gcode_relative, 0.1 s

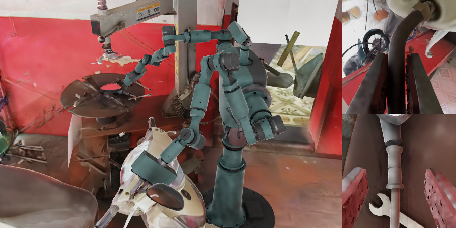R 545 -600 86, 40 -35 -85, -65 -76 0, 36. L 520 567 322, 68 22 -70, -72 2 -69, 10. Camera 492 1561 1334, -8 -82 -56, -99 10 0

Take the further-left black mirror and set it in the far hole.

T1 G91 G1 X0.0 Y0.0 Z0.0 A0.0 B0.0 C0.0 S35.4
T2 G91 G1 X0.0 Y0.0 Z0.0 A-0.2 B-0.2 C-0.5 S0.0
